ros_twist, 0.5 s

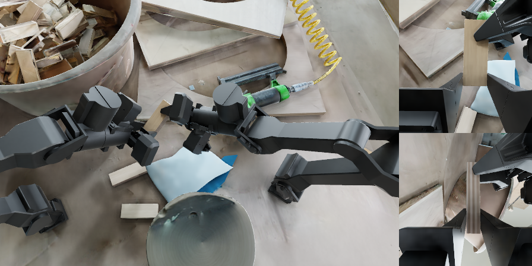R 197 -18 145, 41 86 -30, -14 38 91, 14. L 162 36 130, 34 -59 -73, -75 -64 17, 30. Camera -105 -52 715, 38 -6 -92, -12 -99 2

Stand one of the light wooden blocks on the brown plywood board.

right_twist: {linear: {x: 0.001, y: 0.000, z: 0.000}, angular: {x: 0.00, y: 0.00, z: 0.00}}
right_gripper: {position: 0.003}
left_twist: {linear: {x: 0.000, y: 0.000, z: 0.003}, angular: {x: 0.00, y: 0.00, z: 0.01}}
left_gripper: {position: 0.055}
